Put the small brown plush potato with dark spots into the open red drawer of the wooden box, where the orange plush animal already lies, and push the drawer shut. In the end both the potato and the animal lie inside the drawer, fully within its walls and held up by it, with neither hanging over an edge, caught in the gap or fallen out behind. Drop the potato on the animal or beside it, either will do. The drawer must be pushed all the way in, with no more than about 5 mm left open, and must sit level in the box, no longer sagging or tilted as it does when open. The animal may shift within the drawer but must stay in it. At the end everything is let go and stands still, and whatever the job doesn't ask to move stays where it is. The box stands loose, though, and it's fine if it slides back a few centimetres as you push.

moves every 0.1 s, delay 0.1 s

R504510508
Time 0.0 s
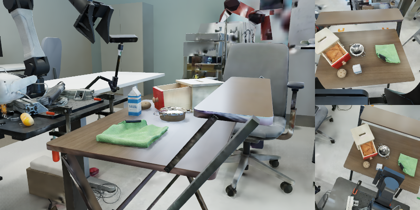C513 R453501480565569467455500411073

R508520516500498501500
R509533524501498502500
R506547528503499505500
R503547525503500506500
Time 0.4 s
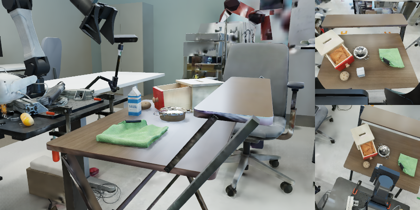C513 R458503485569565468459499409073

R503546524503501506500
R505547524503501506500
R504550524503501507500
R504555524503501508500
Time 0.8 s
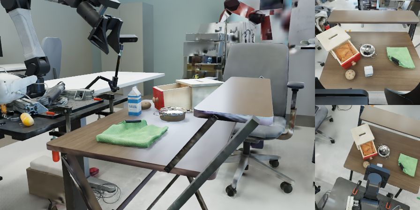C513 R462511494571564471463499407073

R503557524503502508500
R502555524503502508500
R502555523503502509500
R503556522502501508500
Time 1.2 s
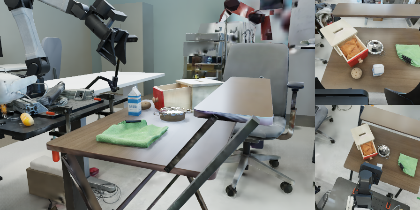C513 R467522502571565473465499406073

R502555521502501508500
R500557518502501509500
R501555513501501509500
R500552510501501508500
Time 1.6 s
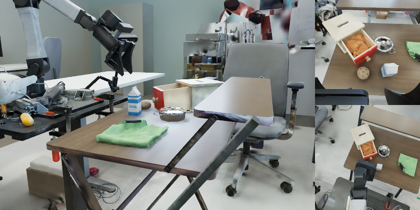C513 R473532509571566475467500405073

R497547507501501508500
R495542504501501508500
R494538502501501508500
R493536501501501508500
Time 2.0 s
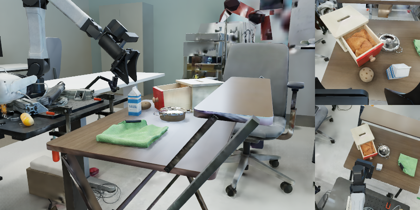C513 R476540511570567476468500405073

R493533501501501507500
R493530501501500506500
R493528501501500506500
R493529501501500507500
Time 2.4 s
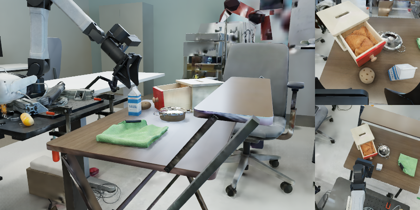C513 R478544511570567476468499405073

R493530501501500507500
R492526501501500506500
R492521501501500505500
R491518502501500505500
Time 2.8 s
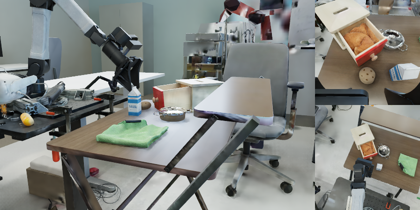C513 R479547511569568476468499405073

R490519502501500506500
R490519501501500506500
R490519501501500506500
R491517501501500505500
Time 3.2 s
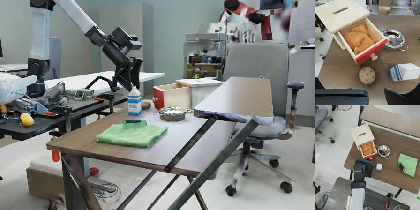C513 R479548511569569476468499405073

R492513502501500504500
R493509501
R496505501
R497503501
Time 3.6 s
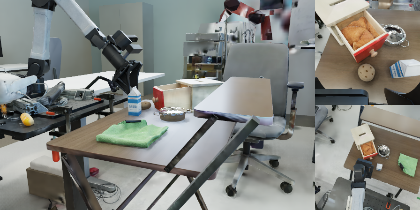C513 R477551511566571476468498405073

R498502501
R499502500
hold
hold
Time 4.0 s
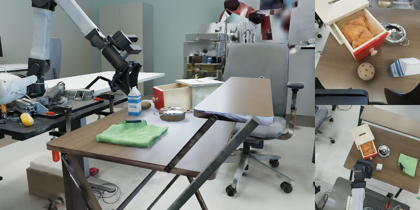C513 R476551511566571476468498405073

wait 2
R507506498
R514513496
R522519495
R527514494
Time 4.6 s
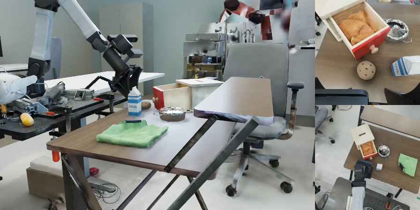C513 R476557511563574476468497405073

R531504492500499495500
R531497491499499494500
R528495492499499494500
R525496493499499495500
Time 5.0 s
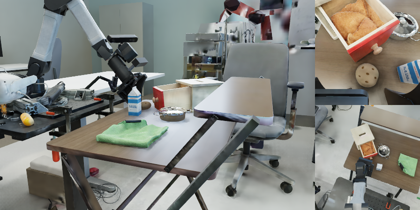C513 R481563510563574477468498405073

R522495493499499496500
R521494493499499496500
R521494493498500495500
R520496493498500496500
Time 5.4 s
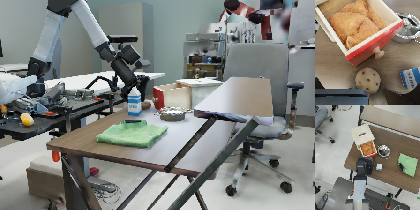C513 R484565509563574478468498405073

R519498492498500496500
R516498493498499497500
R512498493499499498460
R511498494498499498460
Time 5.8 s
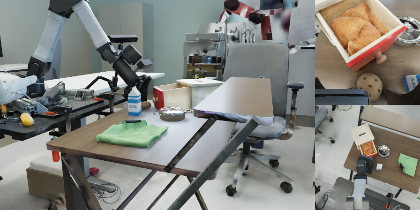C513 R487565509565573478469499405066

R509498493498500499468
R508498494498500499486
R508498493498500499487
R508497493498501499487
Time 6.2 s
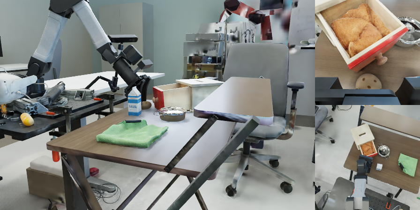C513 R487565509565573479469500405041

R507498494
R505498495
R502498496
R501498497
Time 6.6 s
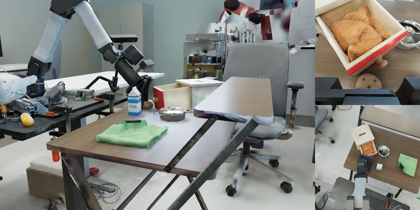C513 R489565509566572478469499405041

R501498497
R501498497
R501498497
R500498498
R500498499
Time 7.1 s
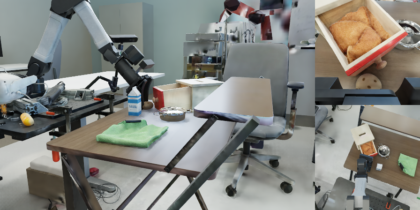C513 R489565508566572477469498405041

hold
hold
R501499502
R501499503
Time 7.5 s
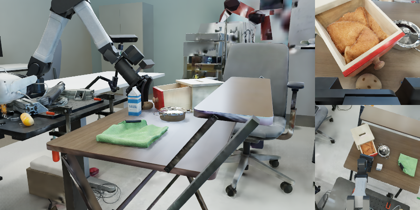C513 R489565507565572476468498405041

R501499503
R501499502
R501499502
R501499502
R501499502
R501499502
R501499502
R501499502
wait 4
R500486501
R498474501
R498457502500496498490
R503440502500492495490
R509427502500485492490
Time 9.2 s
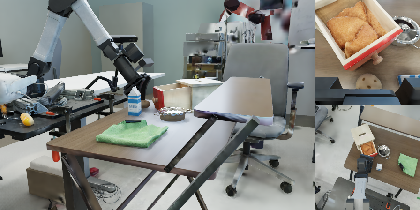C513 R485562508561576477470496405041

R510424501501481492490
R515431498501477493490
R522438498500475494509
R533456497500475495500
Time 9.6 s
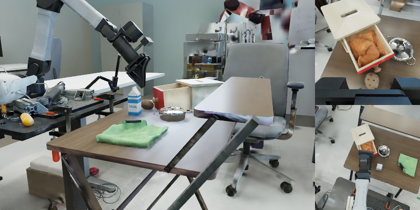C513 R489542508566575490487499401028

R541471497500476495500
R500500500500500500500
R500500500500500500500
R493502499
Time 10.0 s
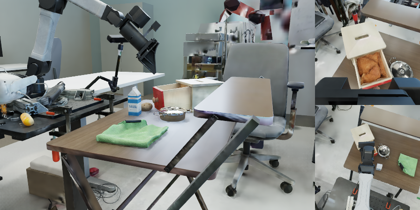C513 R498531507571571502503499400026

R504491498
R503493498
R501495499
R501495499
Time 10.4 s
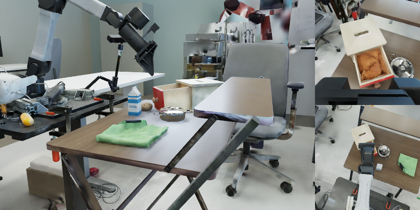C513 R497531507570571501502500400026

R492506499499506496513
R483516499498512493513
R468530499498517493522
R460538501499519495514
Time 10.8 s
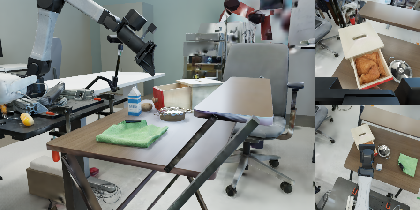C513 R497533506576565497497498400044

R466530499500517497507
R468526497500517497510
R472520496499517494513
R472519497499516494506
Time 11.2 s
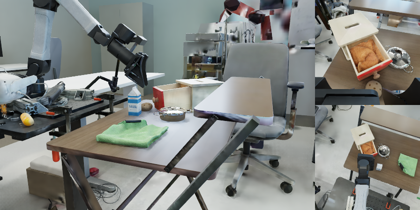C513 R489543507579560485483497402065

R475517498500513497500
R477515497500512498500
R481512497500510497500
R481512498500509497500
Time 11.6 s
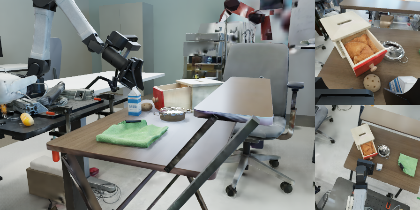C513 R484548507580555475472497404067

R481513498500508499500
R482513498500507500500
R483513498500507499500
R483514499500507499500
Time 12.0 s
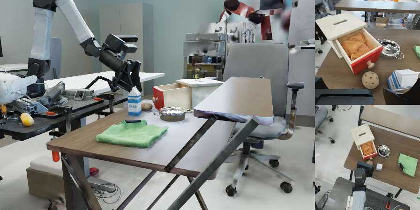C513 R482549507580551470467497406067

R482516499500506501500
R483517499501505502500
R485515499501504503500
R486514500501503503500
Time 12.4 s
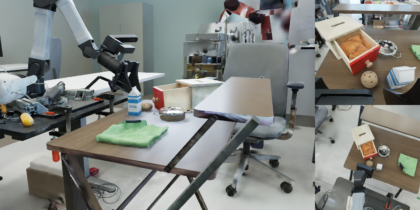C513 R481549507581549467463498407067

R487514500500502503500
R487515500500502504500
R487514500500502504500
R489512500501501503500
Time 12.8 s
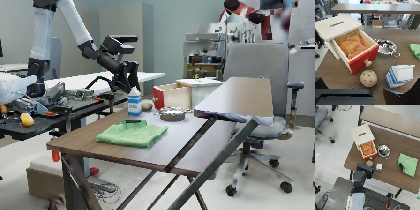C513 R480550507580549466462498408067

R493509500
R497505500
hold
hold
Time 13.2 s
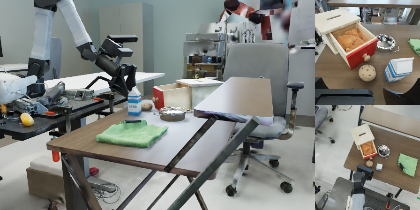C513 R477553507579551465461498408067

hold
hold
hold
R508505496499501499500
R515511493499502498500
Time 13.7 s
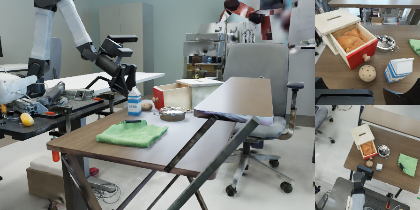C513 R478553507579550465461498408067

R521516490498502498500
R526511488498503497500
R530502485497503495500
R527498485497503495500
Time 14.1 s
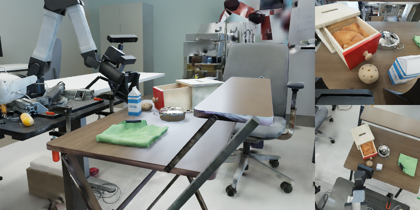C513 R482561506579550464460498408067

R523497487498502497500
R519498489498501498500
R518496489498501498500
R516496491
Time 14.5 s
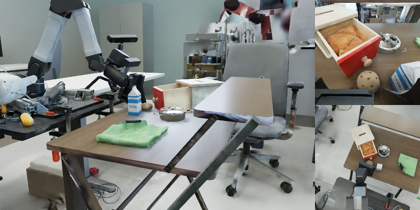C513 R486563503579549463458499409067

R516496491
R517496492498500498500
R517496492498499498500
R515494493499499497500
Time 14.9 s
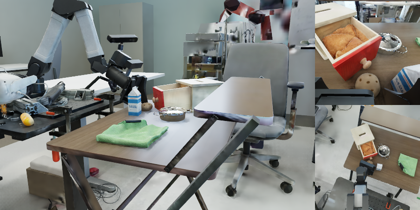C513 R488564502578549462457498410067

R513493494499499497460
R512492495499499498460
R512493496499499498474
R511493496499499498487
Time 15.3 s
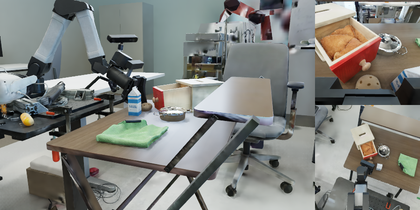C513 R489564501579548461457498410041

R510494496499499498487
R507495497499499499487
R505497499
R502499500
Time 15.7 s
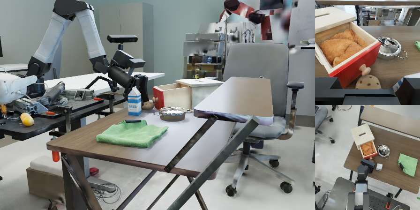C513 R492563500580546461457498410041

hold
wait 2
R491498502
R485495505
R480493506
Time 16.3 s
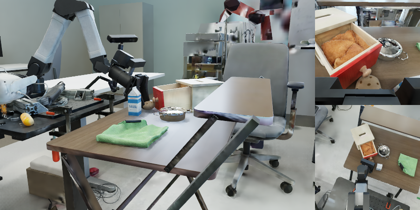C513 R492563500580547461458498409041

R477481508
R480465509
R488467508500500496490
R495476507500500495490
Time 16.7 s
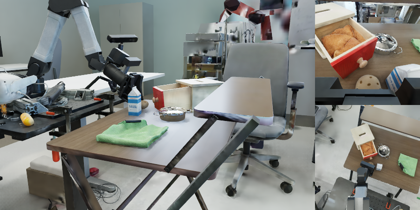C513 R486560501578549462458496409041

R494489505
R493494504
R493494504
R493494504
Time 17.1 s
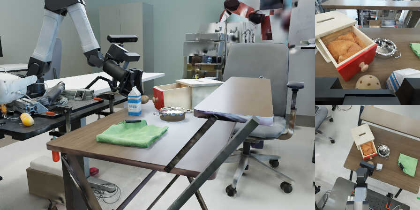C513 R486557502579548462458497409041

R495494503
R498494502
R500495500
R500498500
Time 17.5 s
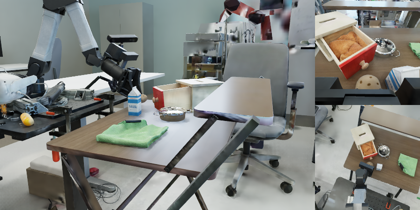C513 R484556502580547462458497409041

hold
hold
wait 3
R501486500
R502473500
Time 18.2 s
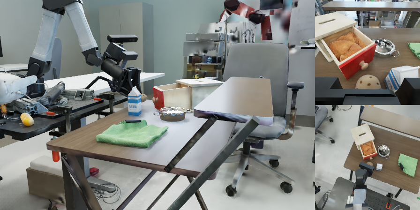C513 R484556502579547461458497409041

R505459501500493500490
R512450501500486500490
R523447503501479501490
R530447501501475501490
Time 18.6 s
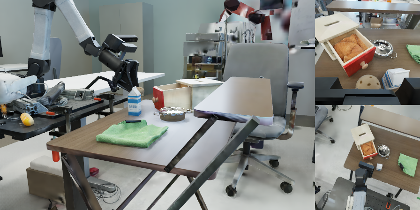C513 R482547503578552466463496407041

R539456502501472501490
R544464504500470501490
R549477505500470502490
R550494505500470505490
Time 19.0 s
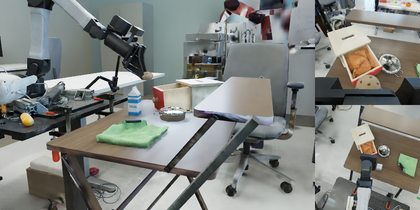C513 R492532502583555486485497401041

R547508504500470507490
R547511503500470507490
R544515501500472504490
R539518501500476502490
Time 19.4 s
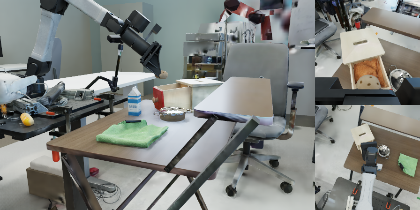C513 R506532503578562508511499401041

R527521500501481501490
R517526499501487501490
R510526497501492501490
R508525496500496500490
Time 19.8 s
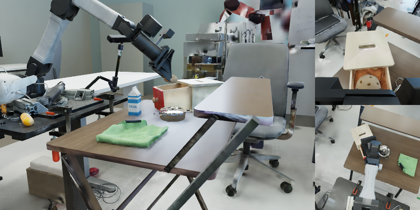C513 R513537505575563521527500404041

R508523495
R504523495
R500526495501498504490
R498530496501498505490
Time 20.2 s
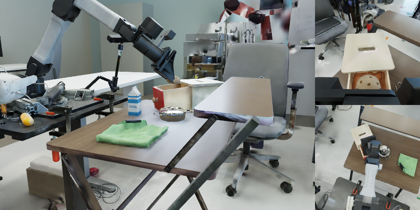C513 R516538505577560522528498404041

R498532496501498505490
R498532496501498504490
R497532496501498504490
R496531496501498505490
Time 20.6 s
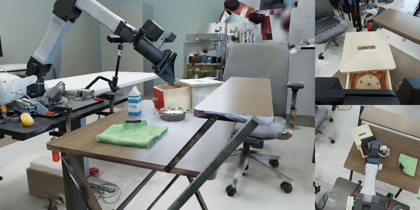C513 R517540505577560522529498404041

R495529496501498505490
R495527496501498505490
R496525496501498504490
R496525496501499504490
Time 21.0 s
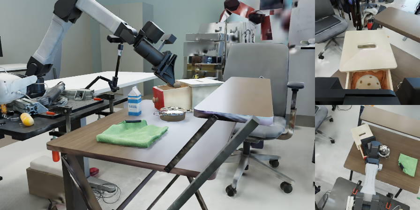C513 R517541505577560522529498404041

R496525496501499504490
R495523496501499505490
R496514496500499503490
R499504498
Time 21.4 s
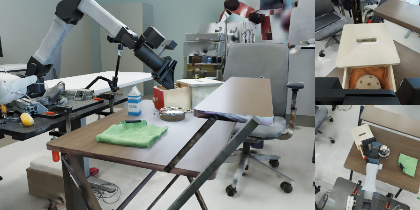C513 R516547504574563523530500405041

hold
hold
hold
R500499500500500500528
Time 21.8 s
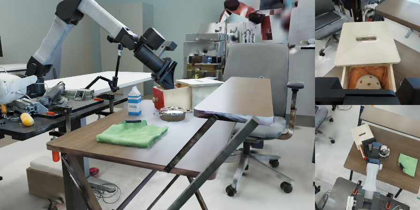C513 R516548503574563524531500405040

R500499500500500500528
R500499500500500500521
hold
hold
